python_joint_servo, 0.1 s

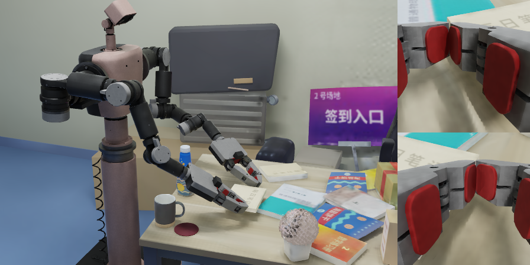R joints -5 92 81 62 -44 -42 32, 621 -148 63, 72 41 -56, 44 -89 -9, 12. L joints -93 -105 133 -78 29 32 -32, 621 45 54, 74 -46 -48, -48 -87 9, 11. Camera 993 -1679 931, -32 88 -34, 94 34 0
right.servo_j([-0.084, 1.612, 1.412, 1.076, -0.765, -0.726, 0.564])
right.gripper.move(0.012)
left.servo_j([-1.621, -1.831, 2.324, -1.365, 0.511, 0.557, -0.550])
left.gripper.move(0.011)

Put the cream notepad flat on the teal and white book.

right.servo_j([-0.103, 1.607, 1.433, 0.995, -0.826, -0.682, 0.628])
left.servo_j([-1.662, -1.810, 2.308, -1.328, 0.457, 0.512, -0.550])
left.gripper.move(0.012)
